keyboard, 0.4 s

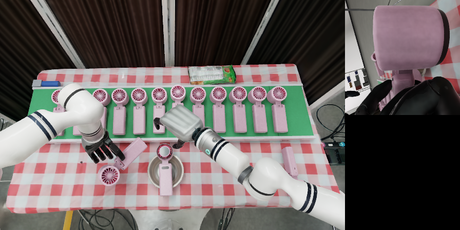R -18 664 192, -53 77 -35, -67 -14 73, 64, tips -33 88 123, -47 140 135, -42 84 79, -49 82 58, -69 84 49. L -164 725 136, 79 54 -27, -48 84 26, 28, tips 15 98 112, 36 121 138, 40 86 94, 46 86 65, 62 90 52. Camera 889, 0 93 37, 100 0 0

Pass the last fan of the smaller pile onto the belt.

R> a4 r3 s2 i3 q3 z7 L> d57 r20 w4 e8 l13 x20
